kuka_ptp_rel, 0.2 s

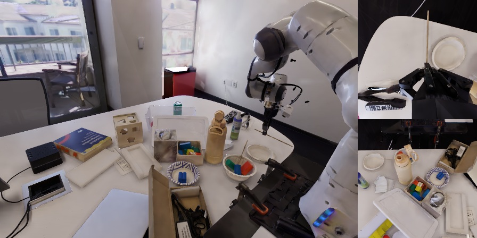R joints -16 60 -35 -101 50 141 -93, 391 -473 80, -5 1 -100, -22 98 2, 4. Camera 36 535 641, 66 -59 -46, -66 -75 4

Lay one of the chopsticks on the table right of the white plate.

PTP_REL {A1 -2.44, A2 2.87, A3 0.95, A4 4.13, A5 -2.85, A6 0.56, A7 -0.85}
GRIP(0.0)
